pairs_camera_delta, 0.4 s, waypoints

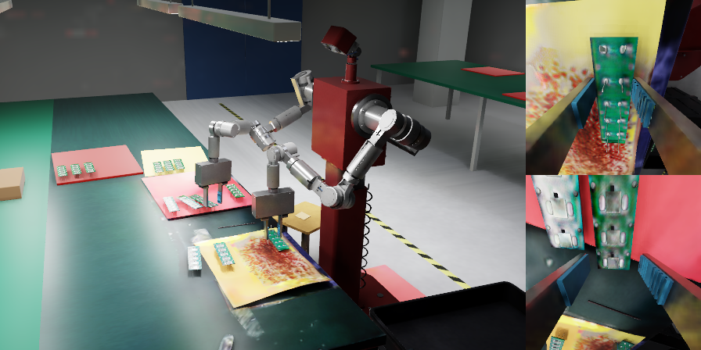R -198 105 2065, -5 96 29, 75 -16 64, 58. L 36 211 1863, 1 94 35, 94 -12 32, 40. Camera 860, 0 -94 -34

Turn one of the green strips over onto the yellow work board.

R: position x=+3 y=+2 z=-1 rotation rx=-0.2 ry=-0.2 rz=-0.1 grip=-1 | L: position x=+0 y=-1 z=+0 rotation rx=-0.3 ry=+0.0 rz=-0.2 grip=+17
